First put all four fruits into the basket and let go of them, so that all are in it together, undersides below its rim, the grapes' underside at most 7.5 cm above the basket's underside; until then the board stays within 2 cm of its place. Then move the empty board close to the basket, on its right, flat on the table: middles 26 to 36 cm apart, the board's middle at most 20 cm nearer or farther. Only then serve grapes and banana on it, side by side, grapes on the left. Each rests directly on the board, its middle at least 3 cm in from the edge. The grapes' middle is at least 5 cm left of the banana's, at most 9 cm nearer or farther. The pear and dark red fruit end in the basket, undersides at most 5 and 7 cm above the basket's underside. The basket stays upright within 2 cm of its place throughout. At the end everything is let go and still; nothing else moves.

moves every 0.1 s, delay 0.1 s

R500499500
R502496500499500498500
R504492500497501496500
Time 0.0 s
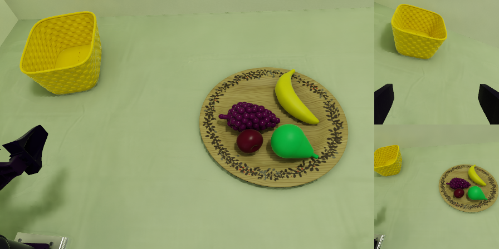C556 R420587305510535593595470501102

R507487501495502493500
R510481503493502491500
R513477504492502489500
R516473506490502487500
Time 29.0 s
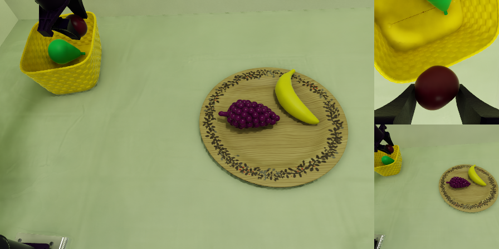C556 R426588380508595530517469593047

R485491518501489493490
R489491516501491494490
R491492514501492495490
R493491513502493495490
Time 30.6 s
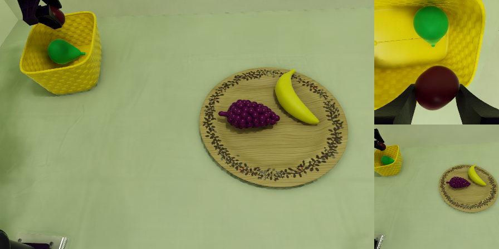C556 R412588390509594532491469595047

R506491503
R505493503
R503495502
R503497501
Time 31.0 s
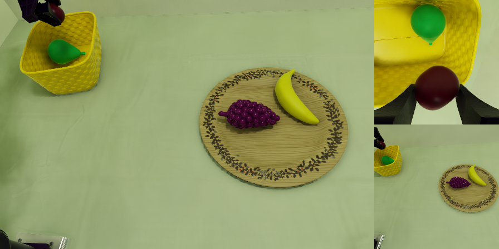C556 R413586390510594533490467594047

R502499500
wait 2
R503511502498498498490
R506522504496495497490
R507532506495493497490
R507537508495493497490
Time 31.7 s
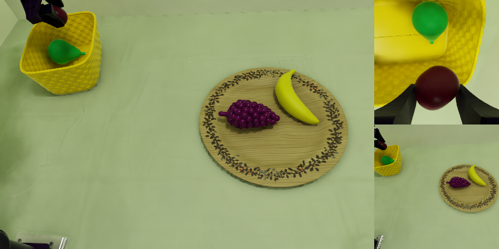C556 R414591391511595530486472595047

R506537510496495498490
R505537511496496499490
R505535511497498499490
R504532510498499500490
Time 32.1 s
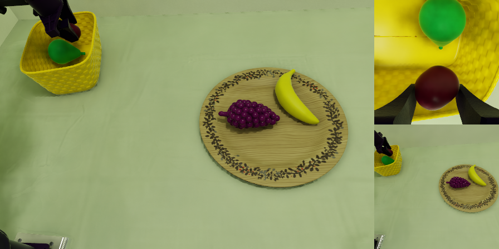C556 R416602393512596525481477596047

R503524508
R503520507499500500490
R502517507
R501515506
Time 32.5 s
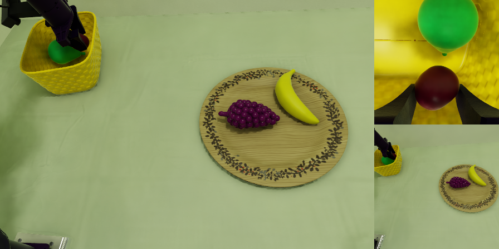C556 R417612395512597522481480596047

R501513505499500500490
R502511505
R502508503
R502508502
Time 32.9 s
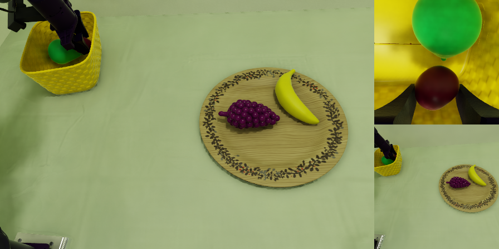C556 R417615396512597521481481596047

R502509502
R502510503499500500490
R501508503
R501505502500500501515
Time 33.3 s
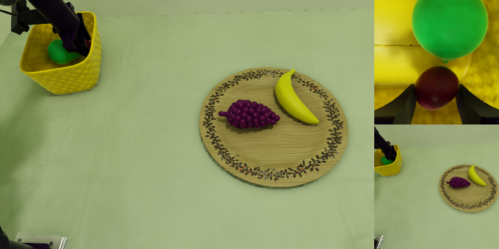C556 R417617396512597521481482596047

R501503501500500501515
R501502501500500500512
R500502500
R500503500
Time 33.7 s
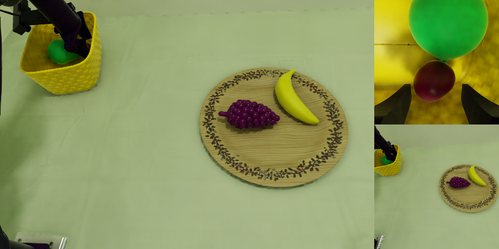C556 R417617397512597521481482596060

R500503499
R500503499
R500502500
hold
hold
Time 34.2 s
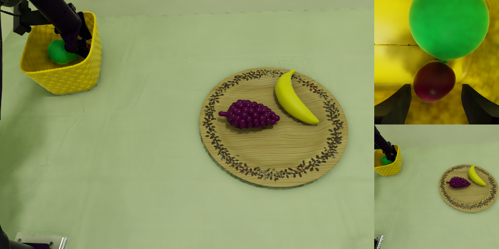C556 R417618397512597521481482596060

hold
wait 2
R498485497502500500500
R497470494503500500500
R496450490506500500500
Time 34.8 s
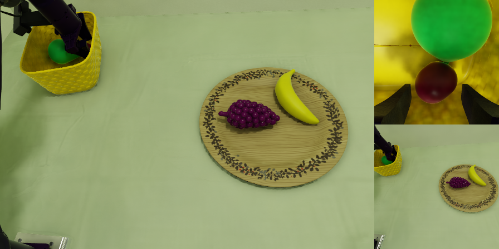C556 R417617396512597520481482596060

R494435488508500500500
R499436483508506502500
R505444480507512503500
R512462478504518505500
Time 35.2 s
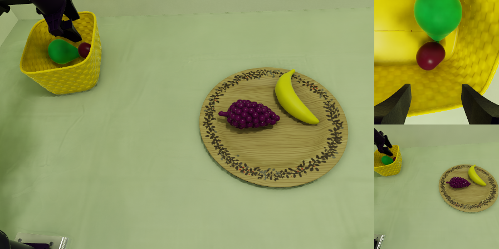C556 R417596392512595530485471595060

R518476477502522506500
R524488478501524507500
R525495480501525507500
R524497482501525507500
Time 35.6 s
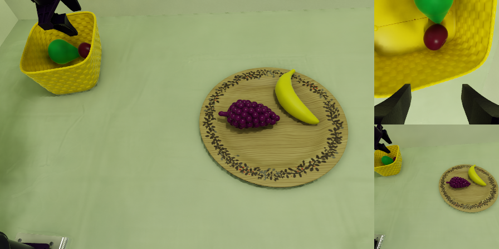C556 R424590386514595529508470595060

R523497484502525507500
R523497485503525507538
R523497485504525507538
R523497485504525506523
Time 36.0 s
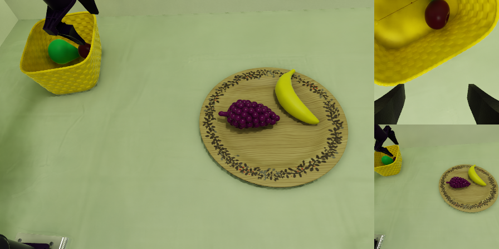C556 R434591379515596525539471587094

R522497485503525506505
R522498485503525506500
R523498485503524506500
R523498485504525506500
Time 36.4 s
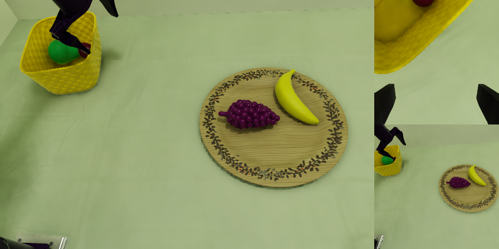C556 R443592374517596522563472573098

R523498485504525506500
R523499486504525506500
R523499486504525505500
R523499485503525505500
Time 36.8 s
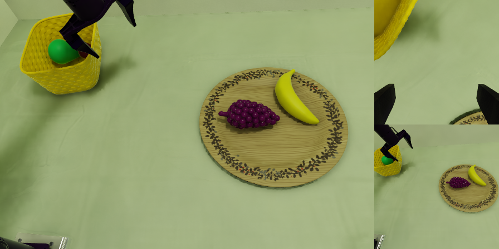C556 R452593368517596520582475551098

R523499485504525505500
R523499485504525505500
R523499485504525505500
R523499486504525504500
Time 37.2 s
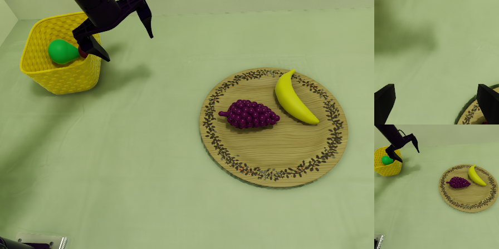C556 R460594362518597517594478526098

R523499486504525504500
R523500486504525504500
R523500485504525504500
R523500485504525504500
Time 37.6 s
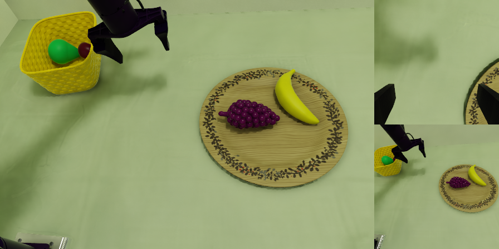C556 R469595356519597514598481498098

R523500485504525503500
R523500486504525503500
R523500486504525503500
R524501485504525503500
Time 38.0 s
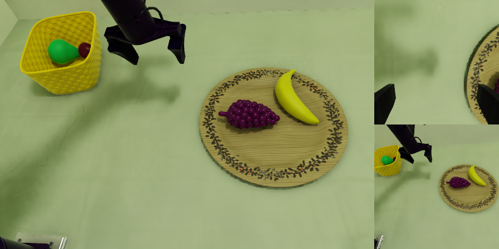C556 R476596350519597512594485470098

R524502485504525503500
R524503485504525503500
R524505486503525503500
R524505486503525503500
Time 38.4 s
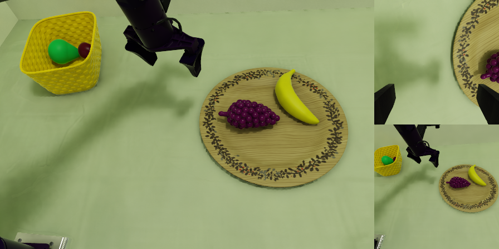C556 R483597345520597510584488447098

R524504487504525503500
R525502487504525502500
R525501487504525502500
R525501487504525502500
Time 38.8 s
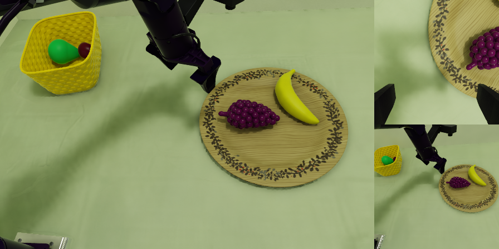C556 R492599339520598507564493423098

R525501487504525502500
R524502486504525502500
R524502486504525502500
R524502485503525502500
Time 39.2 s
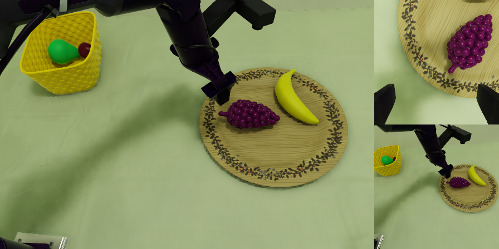C556 R499600334520598506543496410098

R523502486503524502500
R515501490502517501500
R513500491502515501500
R512500492502513501500
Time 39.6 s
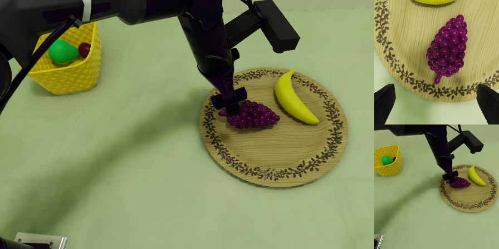C556 R505601330520598504520500402098

R513500492501513501500
R511500493501512501500
R506499495500508501500
R505499496500506500500
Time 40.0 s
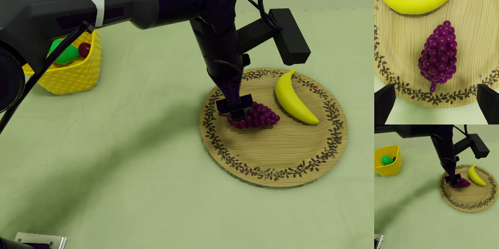C556 R509602328520598503506502400098

R506499495500506500500
R508499494501507500500
R509499494501508500500
R508499495500507500500
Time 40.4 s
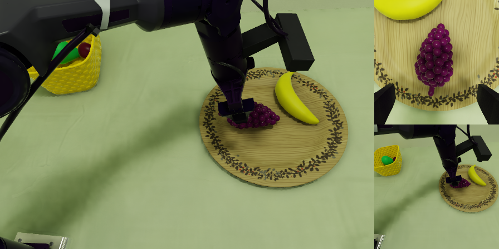C556 R511602326520598503499503400098

R504499497500504500500
R502498498
R501498498
R501498499
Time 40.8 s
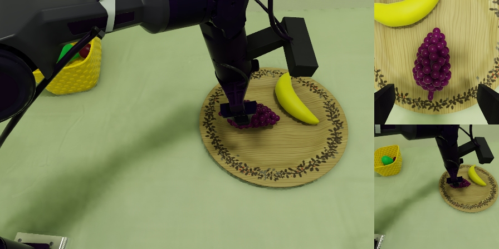C556 R512602326520598503495504400098

R501498499
R501498499
hold
hold
hold
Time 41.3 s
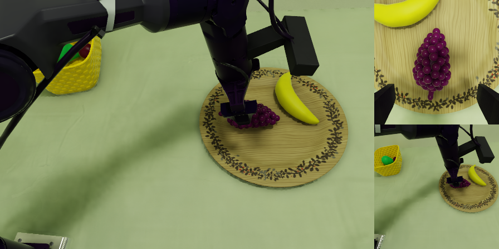C556 R512602326520598502495503400098

hold
hold
R502510502500503500500
R504521505501506501500
R506529507502506500500
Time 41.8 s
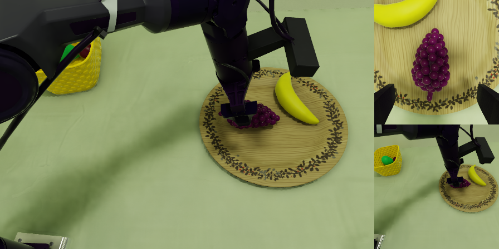C556 R512605326519598501493502400098

R507529508502504499500
R505522507502503499500
R503519504
R501517503
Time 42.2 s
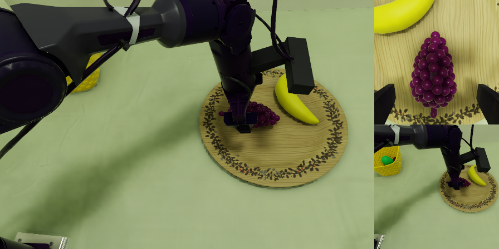C556 R514613327519598501488504401098

R501516503
R501514502
R501513502
R500512501
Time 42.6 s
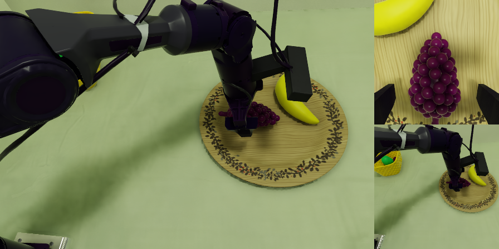C556 R515617328519598501488504401098

R500511501
R500511501
R500509501
R500507501500500500460
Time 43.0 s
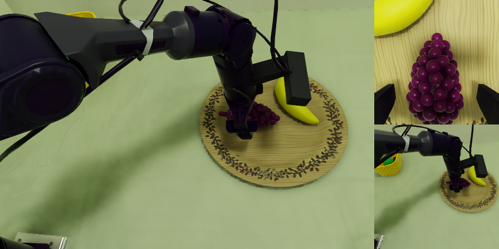C556 R515619328519598501488504401098

R499505500500500500460
R499503500500500500460
R499502501500499499460
R499502501501499499460
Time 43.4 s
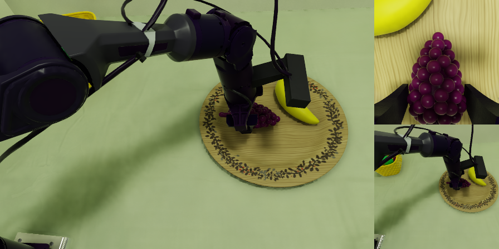C556 R515620328519598501488504401066

R499502501501500500460
hold
hold
hold
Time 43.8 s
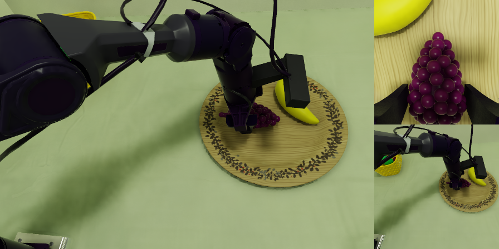C556 R515620328519598501488504401066

hold
R497486500
R493470499
R483454501499497501490
R475441504499494501490
R467448509499490501490
R462459514499486502490
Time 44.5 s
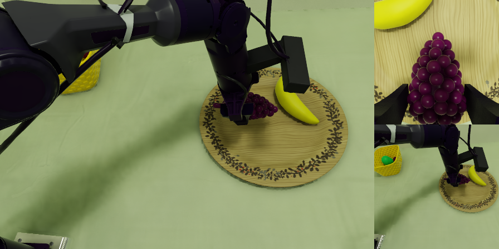C556 R510606328519598501491503400066

R459472517499484503490
R457481516498483503490
R456484516499483503490
R456484517499483503490
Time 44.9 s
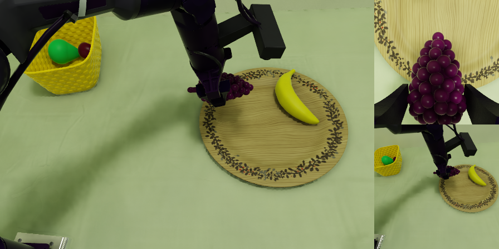C556 R499601333516599503507502400066

R457484517499483503490
R457484516499483502490
R456484516500483502490
R456484516500483502490
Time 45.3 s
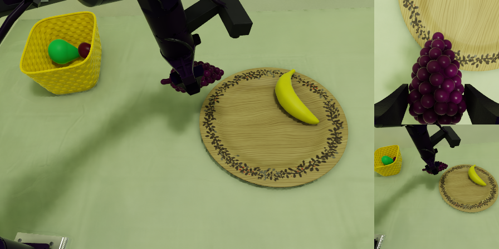C556 R485598339513599505527502404066

R456483516500483502490
R457483515500483502490
R457484515500483502490
R456484515500483503490
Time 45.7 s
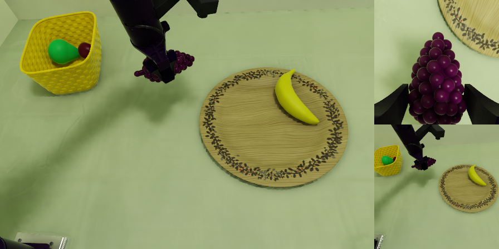C556 R474595345511599508542503409066

R456484515500483502490
R456484515501482502490
R456484515501482502490
R457484515501482502490
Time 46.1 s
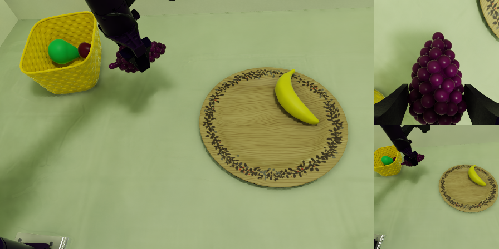C556 R460592351507599510560504420066

R457485515501483502490
R457485516502483501490
R457485517503483501490
R457486517503482501490
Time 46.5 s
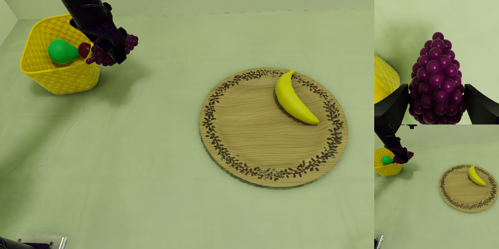C556 R448591355503599510572505431066

R457486517504482501490
R456488517503482501490
R456490517503482501490
R457491518503483501490
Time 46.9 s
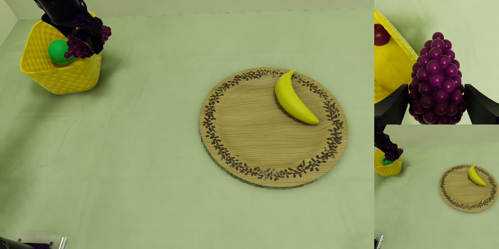C556 R435589361501599514584507446066

R457493517503483501490
R460493516503484501490
R470493511502487500490
R475493510502489500490
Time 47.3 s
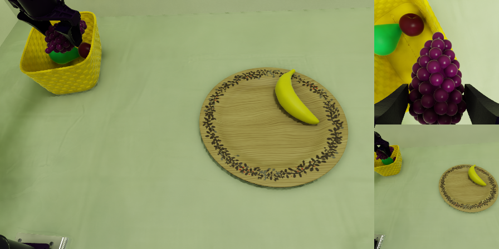C556 R422589367497599517592509462066

R477493509502491500490
R479493508502491501490
R481493507502492501490
R484493506502493501490
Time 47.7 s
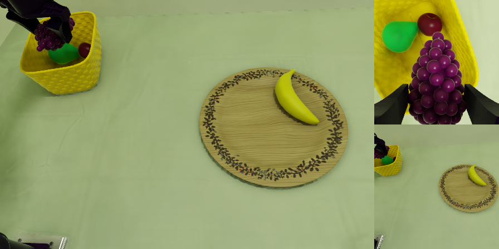C556 R416589370496598518595510471066

R489493504501495501490
R490493504501496500490
R489493504501496500490
R487493503501495500490
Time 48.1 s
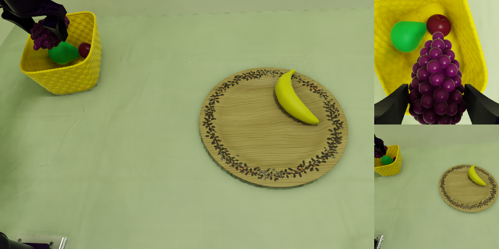C556 R413589372495598519596510474066

R487493503501495501490
R489493503501495501490
R492493502501496500490
R494493501
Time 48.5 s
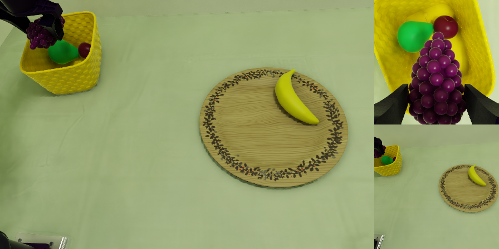C556 R411589373494598519597510478066

R495492500
R496492500
R496493500
R497494500
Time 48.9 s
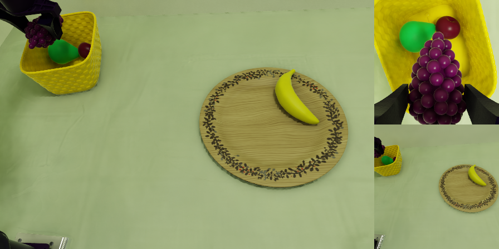C556 R411588373494598519597510479066

R498496500
R499497500
R499498499
hold
